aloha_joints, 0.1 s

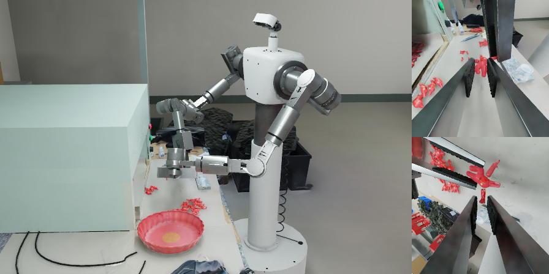R joints 150 -101 -125 -61 48 100 44, 449 59 98, -3 42 -91, 5 -91 -42, 14. L joints -128 -83 131 -61 -92 80 88, 491 79 94, -32 -84 -44, -93 36 -2, 18. Camera 953 1673 878, -33 -88 -34, -94 35 0
[-2.226, -1.448, 2.294, -1.067, -1.613, 1.391, 1.540, 0.19, 2.624, -1.761, -2.189, -1.072, 0.844, 1.740, 0.769, 0.15]

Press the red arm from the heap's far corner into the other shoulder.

[-2.220, -1.446, 2.294, -1.076, -1.614, 1.389, 1.539, 0.00, 2.626, -1.763, -2.187, -1.065, 0.849, 1.747, 0.770, 0.24]
